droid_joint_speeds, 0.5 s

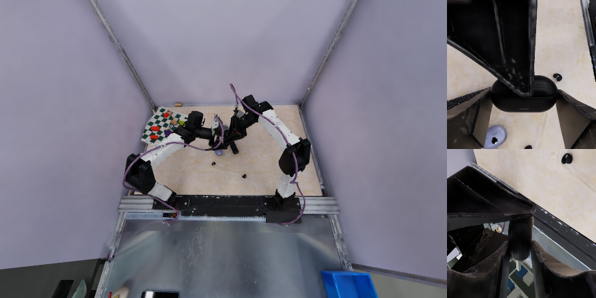R joints 27 103 103 -67 -41 34, 283 -22 256, -6 72 -69, 1 -69 -72, 23. L joints -30 86 67 -15 54 26, 275 -4 241, 1 -94 -33, -100 -2 4, 69. Camera -186 -29 974, 49 4 -87, 1 -100 -4

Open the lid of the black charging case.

[-0.15, -0.22, -0.70, 0.97, -0.56, 0.33, 0.79, 0.08, -0.01, -0.49, 1.22, 0.19, -0.61, 0.68]
